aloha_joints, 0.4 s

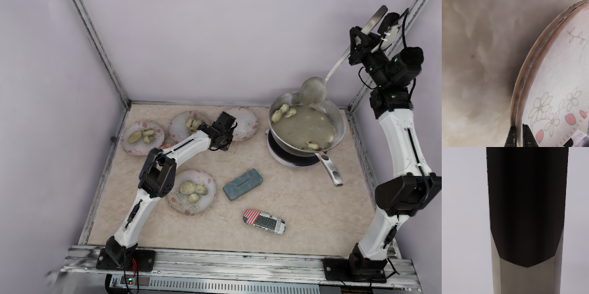R joints 1 114 125 7 -23 11, 577 -320 532, 87 41 28, 44 -89 -6, 9. L joints -36 144 123 -34 -7 -100, 518 52 44, 53 -24 -81, 74 -33 58, 3. Camera -127 42 965, 54 4 -84, 5 -100 -1
[-0.624, 2.510, 2.144, -0.587, -0.122, -1.742, 0.03, 0.022, 1.994, 2.178, 0.130, -0.403, 0.192, 0.09]

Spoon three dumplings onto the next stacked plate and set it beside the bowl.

[-0.613, 2.460, 2.154, -0.566, -0.113, -1.735, 0.00, 0.022, 1.994, 2.178, 0.130, -0.403, 0.192, 0.00]
